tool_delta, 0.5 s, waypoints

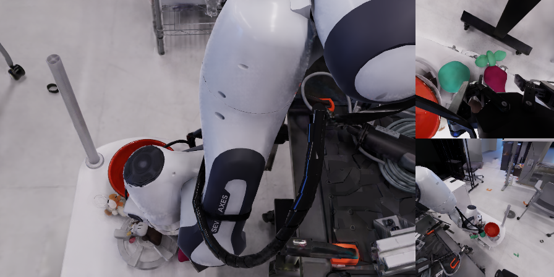R -24 921 357, 21 98 2, 40 -6 -91, 78. Camera 952, 0 83 56, 100 0 0

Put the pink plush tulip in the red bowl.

R494497515502498499460
